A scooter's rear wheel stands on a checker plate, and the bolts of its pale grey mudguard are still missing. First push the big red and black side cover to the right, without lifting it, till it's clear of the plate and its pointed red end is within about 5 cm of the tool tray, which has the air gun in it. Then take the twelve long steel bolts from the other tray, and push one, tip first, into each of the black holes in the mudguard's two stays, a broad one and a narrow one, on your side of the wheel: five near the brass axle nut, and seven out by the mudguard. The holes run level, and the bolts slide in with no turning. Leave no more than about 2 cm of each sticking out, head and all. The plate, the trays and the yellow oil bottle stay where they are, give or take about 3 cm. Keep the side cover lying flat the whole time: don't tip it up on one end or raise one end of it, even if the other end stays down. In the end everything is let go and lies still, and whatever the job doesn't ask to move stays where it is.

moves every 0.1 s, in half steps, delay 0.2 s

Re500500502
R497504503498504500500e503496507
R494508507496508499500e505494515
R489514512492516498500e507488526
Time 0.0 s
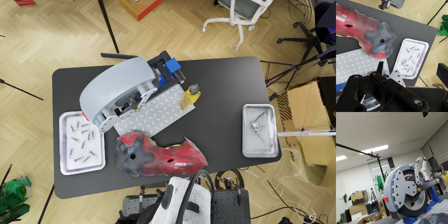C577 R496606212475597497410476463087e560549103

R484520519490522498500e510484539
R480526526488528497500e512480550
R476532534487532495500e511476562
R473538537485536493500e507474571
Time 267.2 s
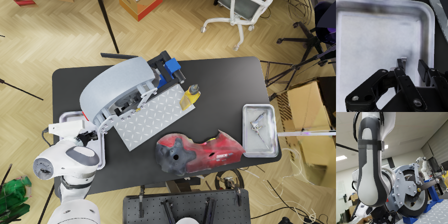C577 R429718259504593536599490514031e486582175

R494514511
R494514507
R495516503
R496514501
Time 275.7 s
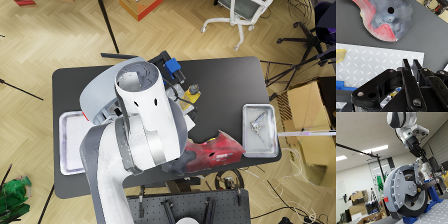C577 R506646257513597479422497438012e532545162

R498472567498504489490
R488480563496502491490
R486480563496500491490
R488482555496500491490
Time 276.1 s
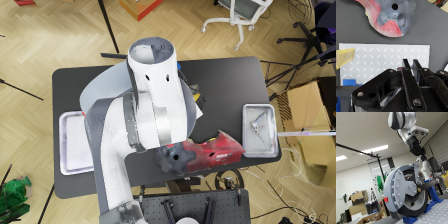C577 R508643265512597479418498443012e527547166

R488482546497498493490
R486482538497498493490
R485482532497500495490
R488480526
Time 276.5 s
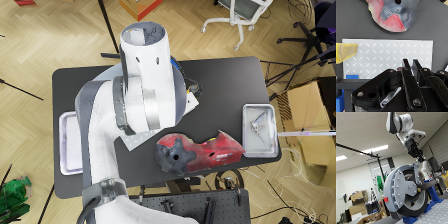C577 R507643271513597479417499444012e521551171

R489482524
R489482524
R489482520
R490482518
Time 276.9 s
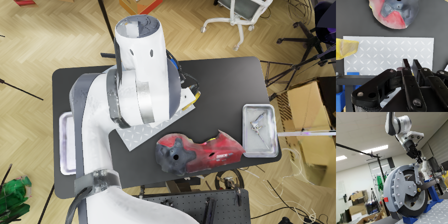C577 R505642275514597479417500444012e518554173

R490482516
R493484513
R494484511
R496484509
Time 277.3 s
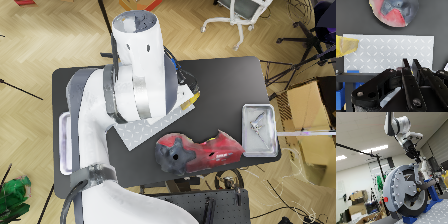C577 R504642276514597479417500444012e517555175

R496482507
R496482507
R495482505
R496484507
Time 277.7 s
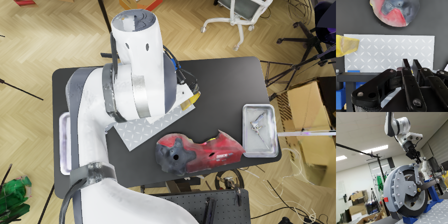C577 R504642277514597479417500444012e516556175

R496490507
R499494506
hold
hold
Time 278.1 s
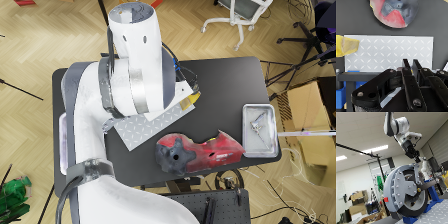C577 R504640277515596478417500444012e516556177

hold
hold
hold
hold
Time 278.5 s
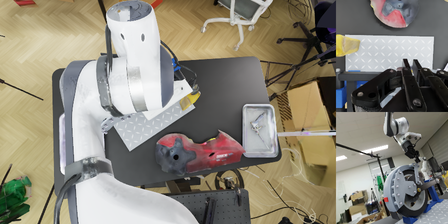C577 R504640278516596478417500444012e516557177

R494500501
R489500504
R489500506
R488500510
R484502515
R483502521505500503490
R484502519505500503490
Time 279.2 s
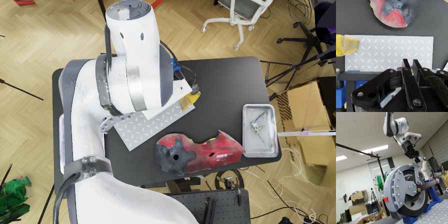C577 R503640278515596477417500444012e515557178

R480502524513498507490
R480504526518498510490
R480504526522498513490
R484504519521500515490
